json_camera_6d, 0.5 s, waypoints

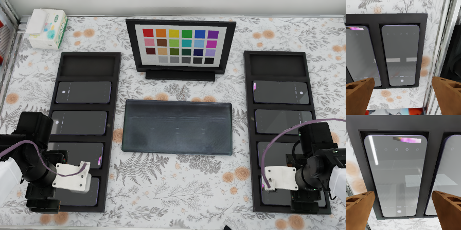R 313 184 812, 2 38 92, 4 -92 38, 88. L -280 173 774, 4 45 89, -2 89 -45, 88. Camera 863, -2 -42 -91
{"right": {"position": [0.313, 0.184, 0.812], "rotation": [-0.999, -0.027, 0.033, 0.037, -0.923, 0.384], "gripper": 0.088}, "left": {"position": [-0.280, 0.173, 0.774], "rotation": [0.999, 0.000, -0.046, -0.021, 0.891, -0.454], "gripper": 0.088}}

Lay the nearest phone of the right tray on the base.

{"right": {"position": [0.313, 0.189, 0.816], "rotation": [-0.999, -0.029, 0.027, 0.038, -0.920, 0.390], "gripper": 0.089}, "left": {"position": [-0.280, 0.173, 0.774], "rotation": [0.999, 0.000, -0.045, -0.021, 0.891, -0.454], "gripper": 0.088}}
